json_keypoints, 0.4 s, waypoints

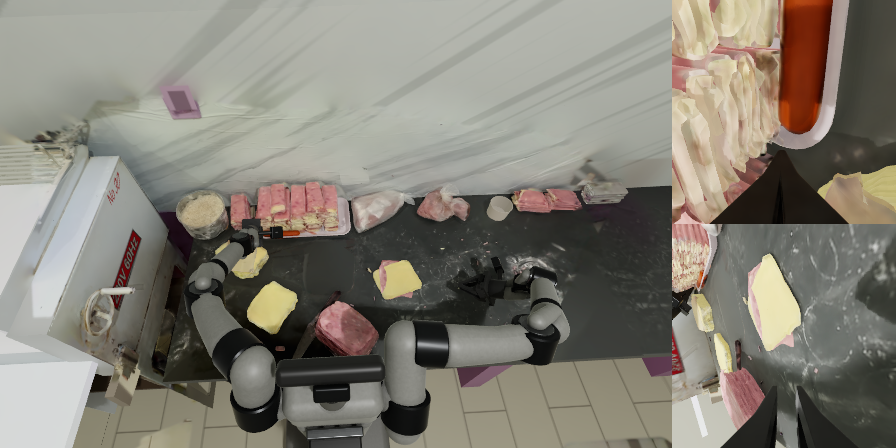R 326 -430 107, 41 72 -56, -28 -49 -83, 11. L 627 254 44, 60 -1 -80, -80 2 -60, 0. Camera -142 -11 1180, 57 -2 -82, -7 -100 -1
{"right": {"points": [276.9, -516.3, 173.9, 330.4, -422.3, 119.6, 321.7, -437.7, 93.5]}, "left": {"points": [554.4, 255.3, 139.5, 618.5, 254.3, 37.6, 634.5, 253.9, 49.6]}}

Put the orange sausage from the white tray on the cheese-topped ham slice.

{"right": {"points": [276.7, -516.4, 174.0, 330.2, -422.3, 119.7, 321.5, -437.7, 93.6]}, "left": {"points": [557.6, 244.0, 127.1, 620.7, 242.5, 24.5, 636.8, 241.8, 36.4]}}
